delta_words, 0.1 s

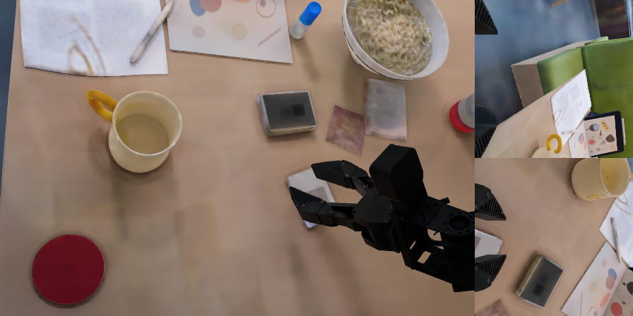R 305 642 189, -38 81 45, 70 -7 71, 47. L -265 568 94, 24 57 79, 96 -2 -27, 108. Camera 706, 27 91 31, 96 -29 0

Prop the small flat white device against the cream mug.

R right 16 near 8 tipnear 4 cw 9 open 42
